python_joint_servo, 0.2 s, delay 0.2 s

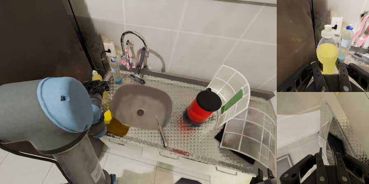R joints -132 -152 -148 107 114 104, 309 -573 77, 93 -30 -20, -7 40 -92, 32. L joints -66 -116 -141 52 90 -1, 561 363 152, 83 37 -42, 41 -91 0, 49. Camera 152 3 792, 53 13 -84, 24 -97 0
right.servo_j([-2.311, -2.650, -2.583, 1.866, 1.984, 1.821])
right.gripper.move(0.032)
left.servo_j([-1.150, -2.016, -2.468, 0.910, 1.574, -0.016])
left.gripper.move(0.049)

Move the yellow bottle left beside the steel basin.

left.servo_j([-1.149, -2.018, -2.475, 0.918, 1.572, -0.020])
left.gripper.move(0.072)
